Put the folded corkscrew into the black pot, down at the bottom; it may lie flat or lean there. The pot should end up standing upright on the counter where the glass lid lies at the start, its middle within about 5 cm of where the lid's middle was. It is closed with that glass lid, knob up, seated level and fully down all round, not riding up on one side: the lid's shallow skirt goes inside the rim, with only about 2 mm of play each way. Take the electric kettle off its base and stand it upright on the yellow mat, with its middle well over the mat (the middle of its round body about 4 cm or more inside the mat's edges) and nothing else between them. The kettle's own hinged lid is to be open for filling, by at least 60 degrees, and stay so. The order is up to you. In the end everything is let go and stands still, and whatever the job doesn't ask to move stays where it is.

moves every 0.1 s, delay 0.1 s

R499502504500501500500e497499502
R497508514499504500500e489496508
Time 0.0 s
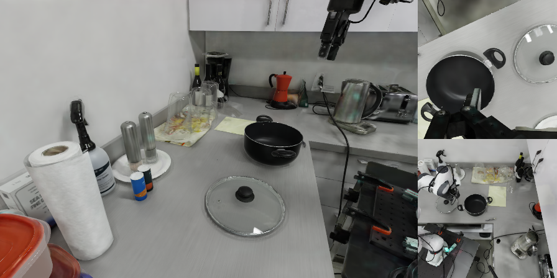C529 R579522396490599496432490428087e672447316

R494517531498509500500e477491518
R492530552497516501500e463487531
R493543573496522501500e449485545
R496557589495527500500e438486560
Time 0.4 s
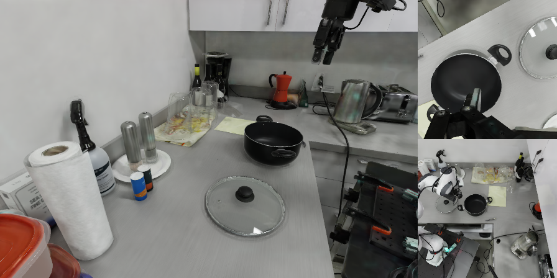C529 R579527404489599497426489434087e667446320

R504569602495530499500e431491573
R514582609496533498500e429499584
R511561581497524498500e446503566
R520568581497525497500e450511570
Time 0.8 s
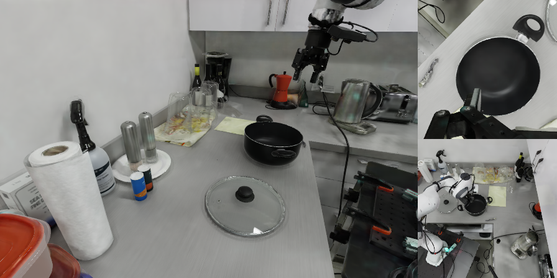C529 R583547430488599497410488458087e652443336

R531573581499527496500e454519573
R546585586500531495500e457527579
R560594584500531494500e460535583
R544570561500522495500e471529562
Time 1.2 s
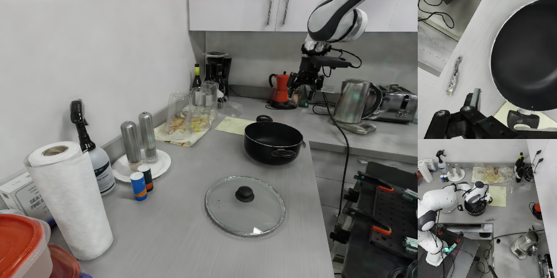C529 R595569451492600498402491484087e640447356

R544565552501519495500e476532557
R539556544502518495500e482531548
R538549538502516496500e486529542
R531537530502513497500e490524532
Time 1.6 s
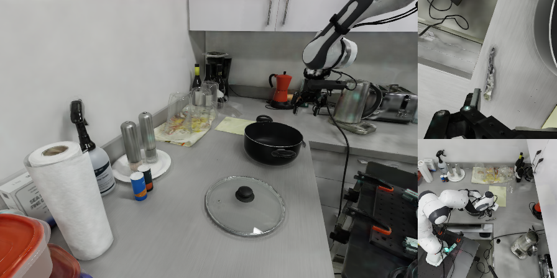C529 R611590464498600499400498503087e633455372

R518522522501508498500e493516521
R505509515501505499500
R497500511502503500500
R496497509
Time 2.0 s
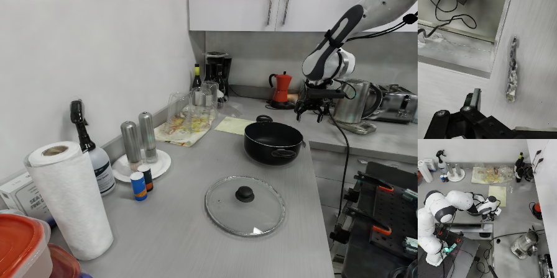C529 R618599469500600499401501511087e631460379

R496497507
R497497506
R497498505
R498499503
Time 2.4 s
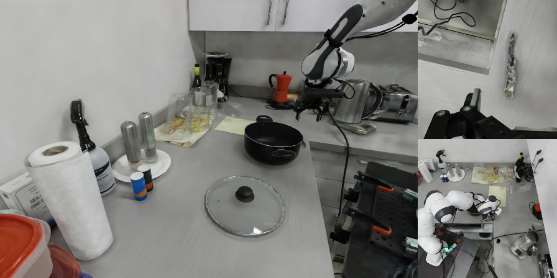C529 R617598470500600501401500512087e631460379

hold
hold
hold
hold
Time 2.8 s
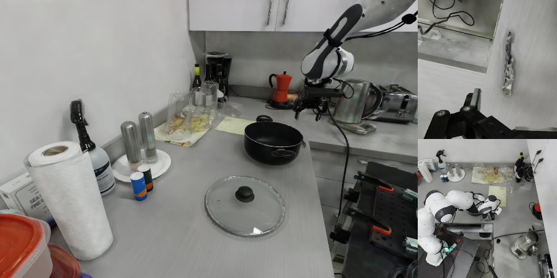C529 R616598471500600501401500513087e631460379

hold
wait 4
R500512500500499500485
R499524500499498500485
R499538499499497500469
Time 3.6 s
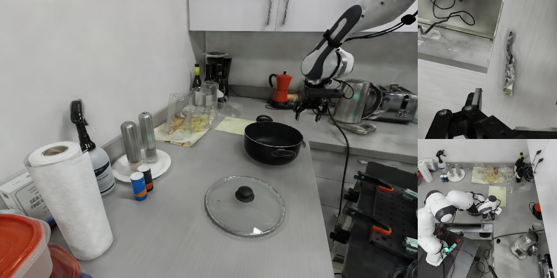C529 R617599471500600501401500513080e630461380

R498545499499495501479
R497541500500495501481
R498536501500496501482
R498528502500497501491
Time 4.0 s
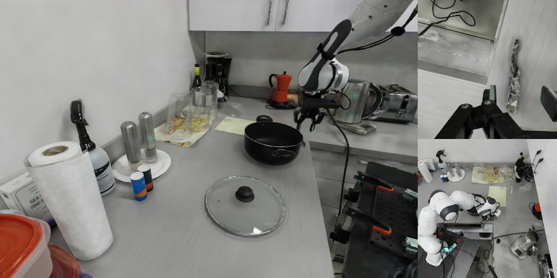C529 R617610470501600501401501511054e627466385

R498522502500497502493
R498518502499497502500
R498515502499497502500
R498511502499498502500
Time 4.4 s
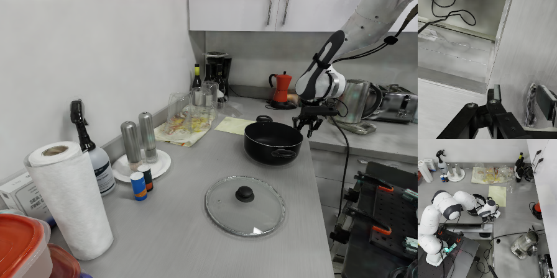C529 R617618470502600501400502510046e626470389

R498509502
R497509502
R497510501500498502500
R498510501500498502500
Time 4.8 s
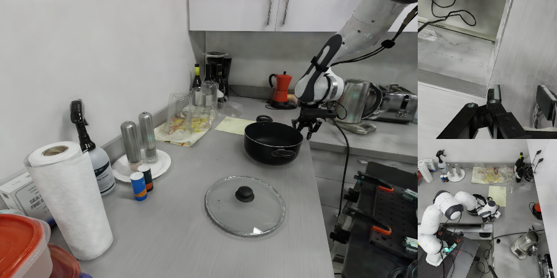C529 R617620470502600501400502510046e625472390

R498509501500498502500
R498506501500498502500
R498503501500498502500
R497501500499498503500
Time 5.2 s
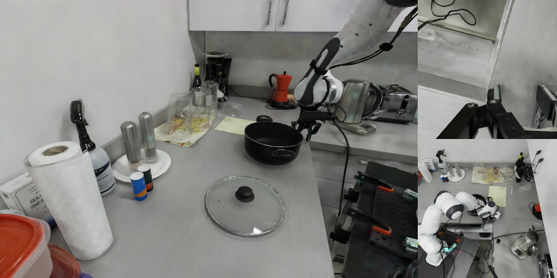C529 R617623470502600501400502509046e625474391

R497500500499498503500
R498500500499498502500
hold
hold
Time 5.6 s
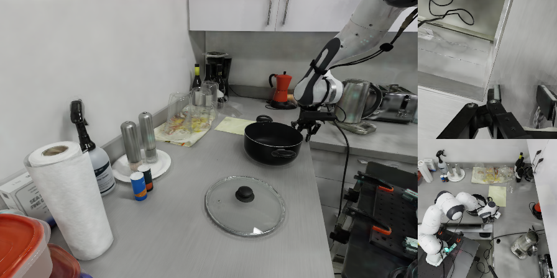C529 R616623470501600501400500508046e626474392

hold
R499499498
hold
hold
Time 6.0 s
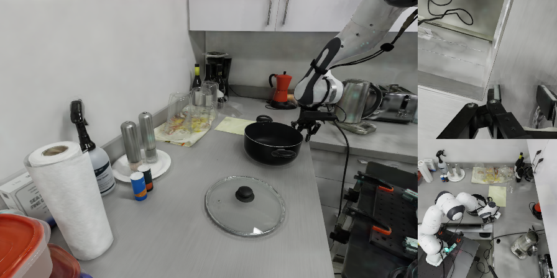C529 R616623471500600501400500508046e626474392

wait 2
R499484502
R499469505
R495469519
R493472530500501500500
R493481534
R494496533
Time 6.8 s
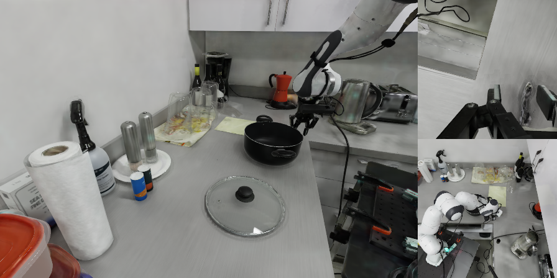C529 R614616476498600501400498508046e627473391

R496508530499501498500
R497516528499502497500
R498519525499502497500
R498518522499502497500
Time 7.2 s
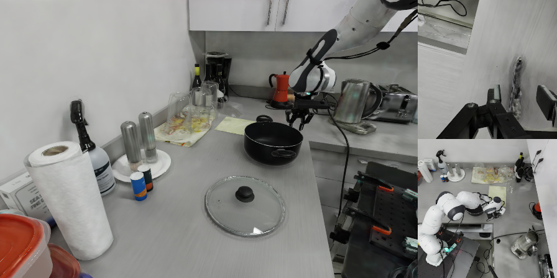C529 R611614483497600502400497507046e626475393

R500516516499502497500
R501514511499502498500
R502514507
R503513504
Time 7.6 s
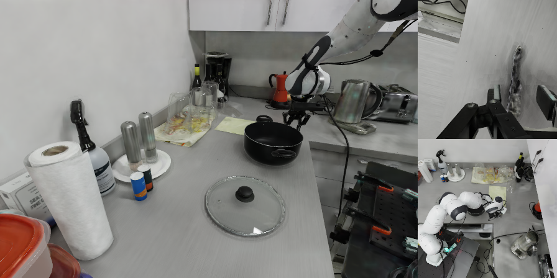C529 R610619488498600501400498507046e625481397

R502513503
R501512503
R500509504
R500506504
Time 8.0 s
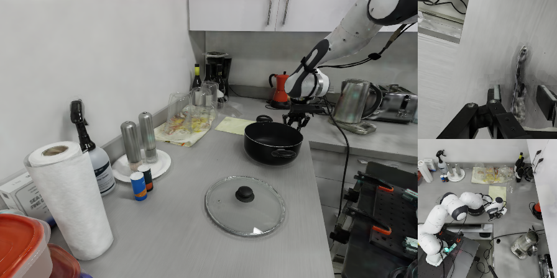C529 R611622488499600501400499507046e625483398

R500504504
R500503503
R500503502
R500503502
R500503502
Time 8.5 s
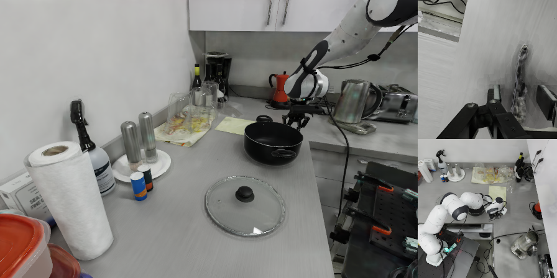C529 R611622489499600501400499508046e625484398

R500503501
hold
hold
hold
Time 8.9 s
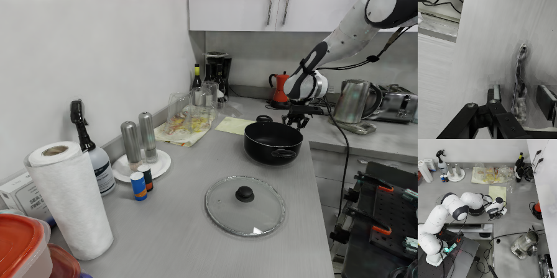C529 R611623489499600501400499509046e624485399

hold
hold
hold
hold
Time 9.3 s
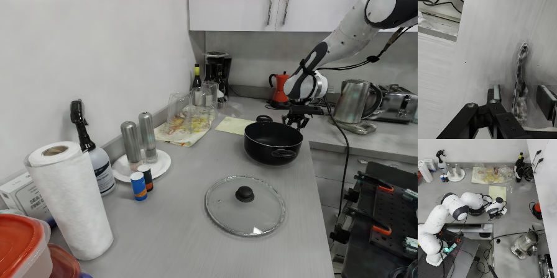C529 R611623489499600501400499509046e624485399

R500499499500500500460
R500499499500500500460
R500499499500500500460
R500499499500500500466
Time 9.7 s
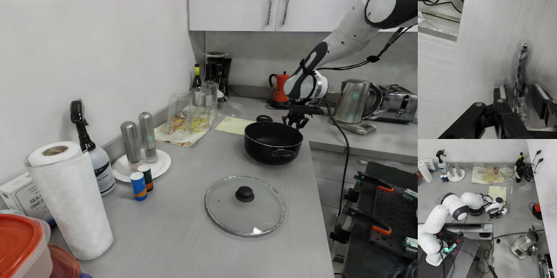C529 R611623489500600501400499509029e625485399

R500499499500500500476
R499500498500500500485
R500500498500500500485
R500500498500500500485
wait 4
R499483497
R498467496
R496448493
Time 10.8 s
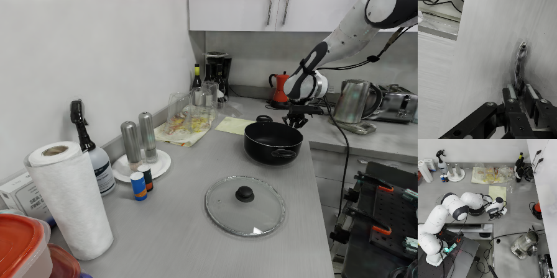C529 R611623490499600501400499509015e625484398

R494433490
R494424487
R495422484
R492428477
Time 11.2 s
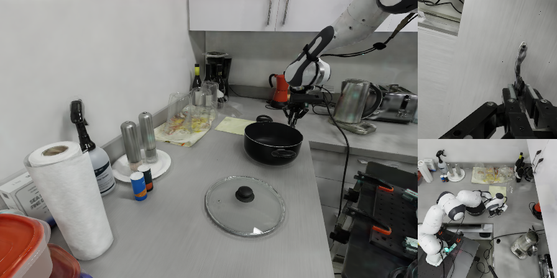C529 R608607489499600501400499509015e626475393

R488435470
R481453463500499499490
R477469458
R478482460
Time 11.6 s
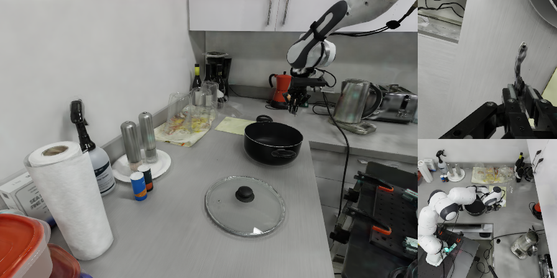C529 R602589483499600501400499508015e627465383

R478491460500499499490
R477495462
R479495467
R476495467502499500490
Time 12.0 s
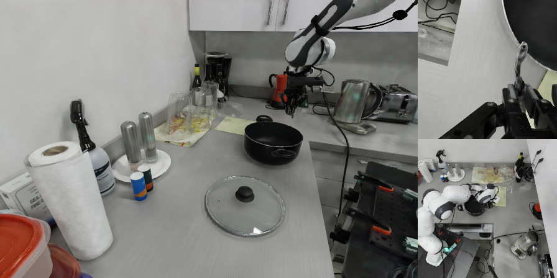C529 R594588471500600499400500507015e626460377

R474494467503498501490
R475494470503498501490
R473494469503499501490
R472494468503499501490
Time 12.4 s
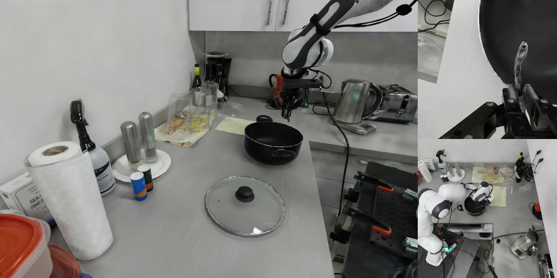C529 R586588461501600498400501505015e625458372

R474494470504499501490
R475494472504499502490
R478494476503499502490
R482494480503499502490
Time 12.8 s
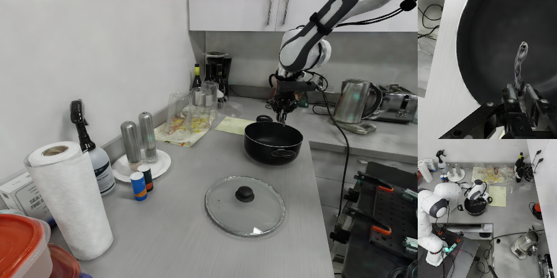C529 R577588451501600498400501504015e624456368

R486494485503499502490
R488494489503500502490
R492494493503500502490
R492494495503500502490
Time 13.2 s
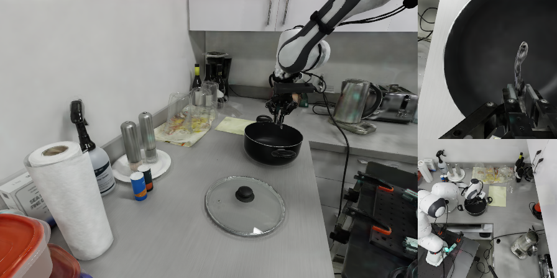C529 R573588445501600498400501503015e624455366

R493494496504500502490
R492494496504500502490
R492495495503500502490
R492495495503500502490
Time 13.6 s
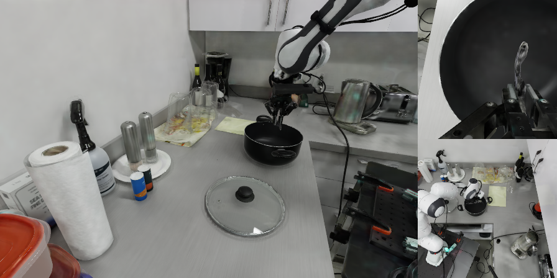C529 R571588443501600498400501503015e624454365

R493494497503500502490
R495494499503500502490
R496494501503500502490
R498494502503500502490
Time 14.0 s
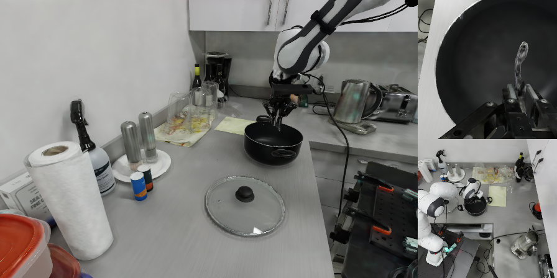C529 R570588441501600498400501503015e623454364

R498494503503500502490
R498494503503500502490
R498494503503500502490
R499495502
R500496501
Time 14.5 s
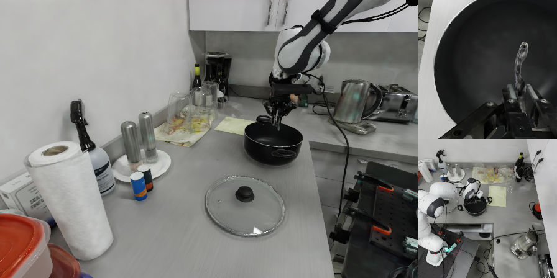C529 R569588442500600499400500503015e624454364

hold
hold
hold
R501502501
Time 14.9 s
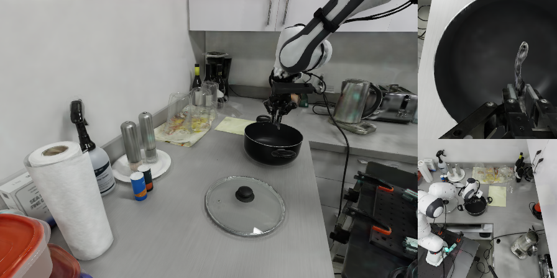C529 R569586442499600501400499503015e625453363

R500502501
hold
hold
hold
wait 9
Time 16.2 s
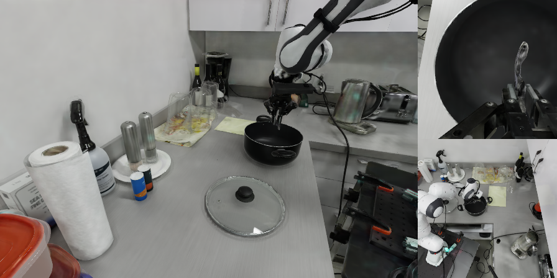C529 R569587442499600501400499503015e624453363

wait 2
R499499501
R499499501
R498514502
R497529502
R497532502
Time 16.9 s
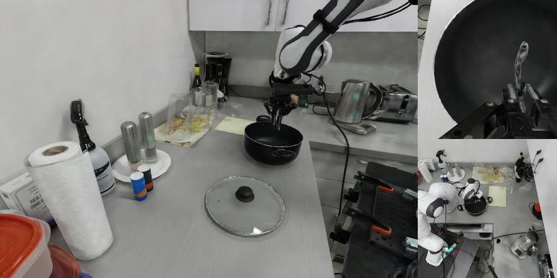C529 R569588442499600501400499503015e624454364

R497541501
R496544500
R495543500
R494544499
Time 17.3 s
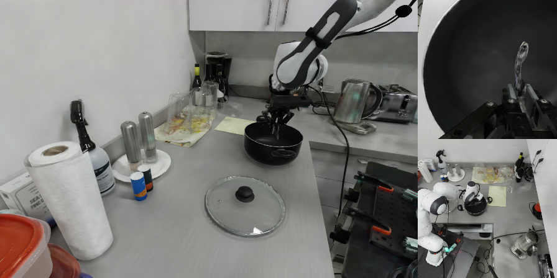C529 R570599443501600502400501503015e619458368

R493542500
R494538500
R494531501
R495525501
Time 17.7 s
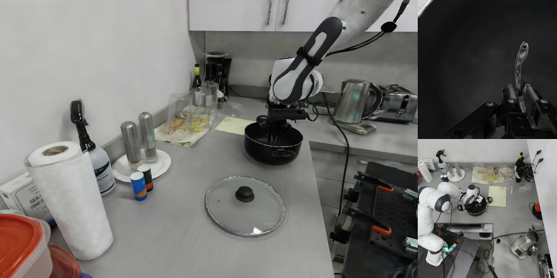C529 R570611442502600502400502503015e613464373

R496520501498500502490
R496516501498500502490
R496513500498500503490
R496512500498500503490
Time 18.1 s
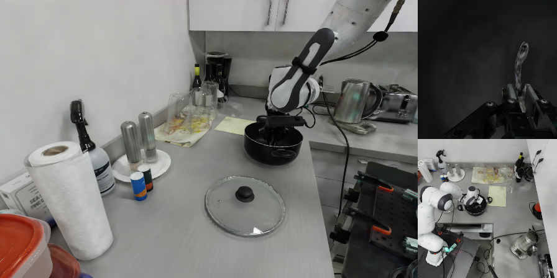C529 R570617443502600502400502503015e610468376

R496511499498500503490
R496511499498500503490
R496511499498500503490
R496508499498500503490
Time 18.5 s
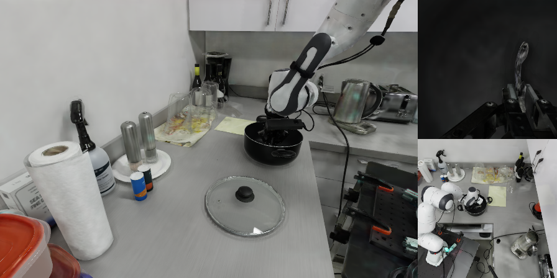C529 R569620443502600502400502503015e609470377

R497505499498500503490
R497503499498500503490
R497501499498499503490
R497500499498499503490
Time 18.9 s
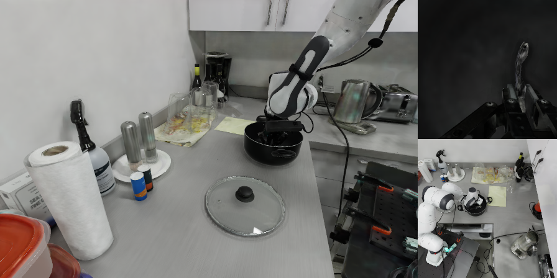C529 R569622443502600502400502503014e609471378

R497500499498500503490
R498500499
hold
hold
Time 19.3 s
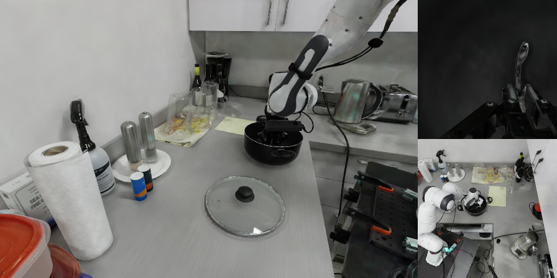C529 R569622443500600501400500503014e609471379

hold
R499500499500500500526
R500500499500500499526
R500500500500500499525
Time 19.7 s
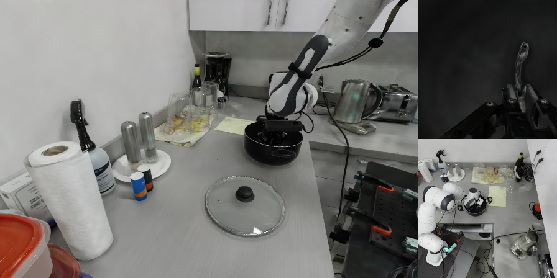C529 R568622442499600501400499503019e610471379

R501500500500500499516
R501500500500500499507
hold
hold
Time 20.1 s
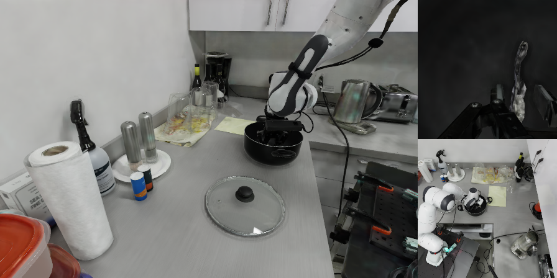C529 R568622443499600501400499503040e610471379

hold
hold
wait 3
R501495499
R501489499
